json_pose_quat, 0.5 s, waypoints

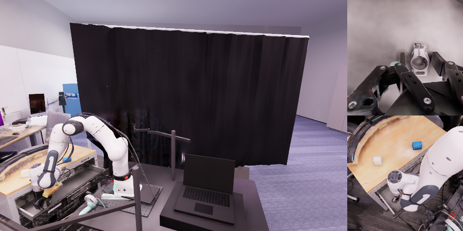R 475 270 -193, 0 0 -100, -24 97 0, 44. Camera -738 932 755, 31 -92 -24, -95 -32 0
{"arm": {"position": [0.475, 0.270, -0.193], "rotation": [0.001, 0.122, -0.993, 0.000], "gripper": 0.044}}

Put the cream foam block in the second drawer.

{"arm": {"position": [0.472, 0.268, -0.157], "rotation": [0.002, 0.092, -0.996, 0.000], "gripper": 0.043}}
